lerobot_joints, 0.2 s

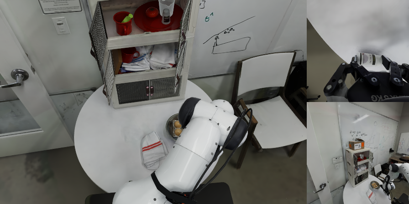R joints -37 71 -1 -108 -16 176 77, 384 -289 39, -9 0 -100, 98 -15 -9, 68. Camera -118 18 1389, 56 -5 -83, -9 -100 0
{"j1.pos": -37.2, "j2.pos": 70.7, "j3.pos": -1.2, "j4.pos": -108.3, "j5.pos": -16.2, "j6.pos": 175.8, "j7.pos": 77.3, "grip.pos": 78}

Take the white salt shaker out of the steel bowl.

{"j1.pos": -38.0, "j2.pos": 72.7, "j3.pos": -0.3, "j4.pos": -106.2, "j5.pos": -16.5, "j6.pos": 175.6, "j7.pos": 76.5, "grip.pos": 32}
